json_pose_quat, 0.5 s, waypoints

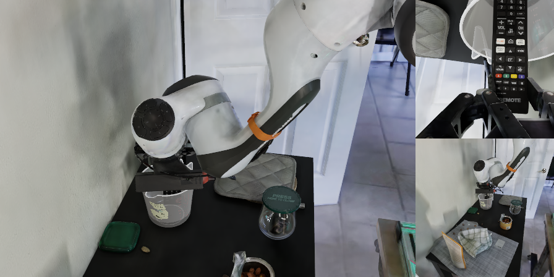R 641 -199 176, 15 -69 -71, 97 24 -3, 42. Camera 378 588 785, 18 -80 -57, -98 -21 0
{"arm": {"position": [0.641, -0.199, 0.176], "rotation": [0.291, 0.566, 0.732, -0.243], "gripper": 0.042}}

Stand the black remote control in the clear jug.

{"arm": {"position": [0.646, -0.200, 0.149], "rotation": [0.293, 0.568, 0.734, -0.229], "gripper": 0.001}}
